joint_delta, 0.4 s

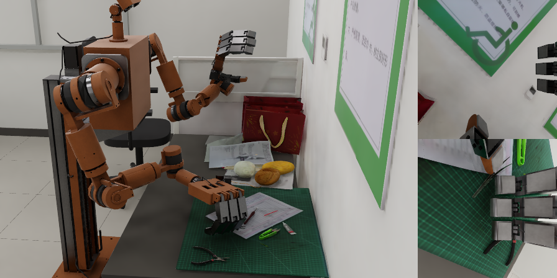R joints 109 -90 -134 -81 -81 89 79, 443 -333 24, 3 6 -100, 13 99 6, 12, tips -135 -60 124, -116 -78 114, -89 -100 112, -68 -126 103. L joints -113 -96 -158 96 -127 -122 -66, 460 401 409, 93 2 -38, 38 -2 92, 121, tips -131 38 143, -217 178 106, -191 209 105, -162 233 93. Camera 517 -1776 866, -10 93 -34, 99 10 0

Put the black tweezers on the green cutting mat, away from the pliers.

R472504476480479509499499t500500500i500500500m500500499r500500500 L498505499497500500499500t500500500i501499501m501499501r500500500
